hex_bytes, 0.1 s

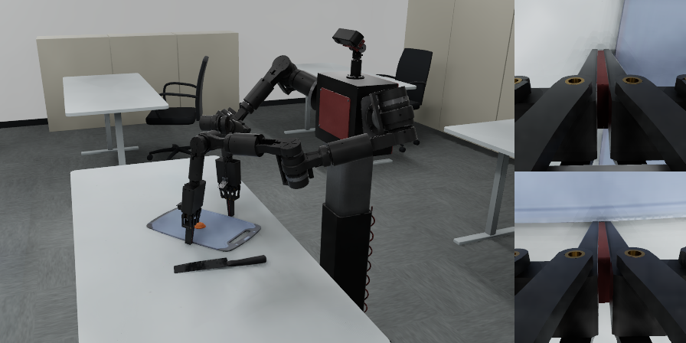R -103 836 1819, 4 100 -1, -82 4 57, 0. L -240 836 1591, -14 99 5, 37 0 93, 0. Camera 854, 0 34 94, 100 0 0

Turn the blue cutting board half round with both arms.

81A7BC804818806844FFF85E7F780A7EE84C858FFF
